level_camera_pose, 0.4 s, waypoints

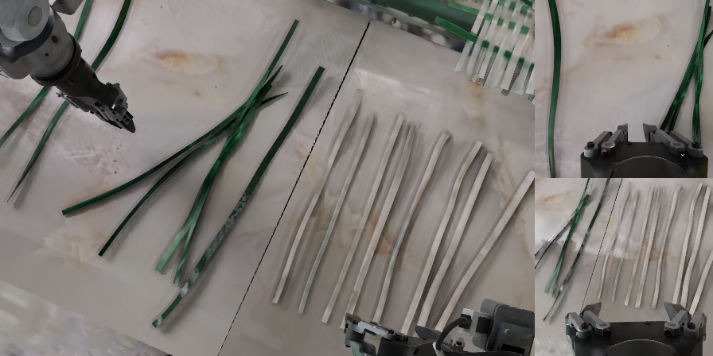R 134 799 64, -21 90 39, 95 28 -13, 89. L -205 910 352, 28 95 -12, 86 -31 -40, 23. Camera 956, 0 96 29, 100 0 0
R533700266479590539595528487089 L449727338528595488586469460023

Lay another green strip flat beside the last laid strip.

L472729316502600499595498469023
